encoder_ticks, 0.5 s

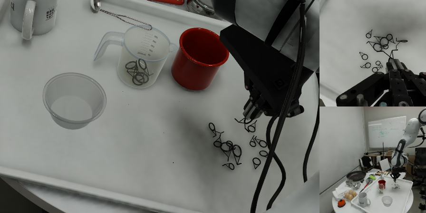R joints 9 23 -14 -142 21 165 28, 463 -62 95, 2 1 -100, 77 64 2, 3. Camera -93 177 705, 64 -11 -76, 14 -95 26
2154,2310,1894,432,2284,3927,2367,3

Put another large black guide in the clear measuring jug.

2208,2314,1863,463,2249,3883,2435,0
